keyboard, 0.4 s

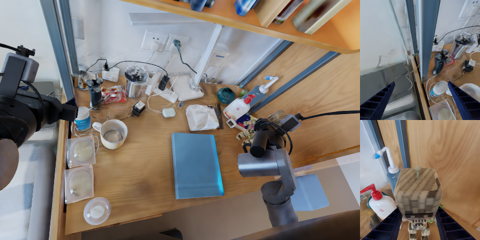R 566 490 313, 65 31 69, 73 0 -68, 55. L -166 481 273, 7 58 81, 100 0 -9, 103. Camera 696, 32 83 45, 93 -36 0

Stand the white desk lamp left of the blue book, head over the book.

R> d5 f3 s1 e1 x41
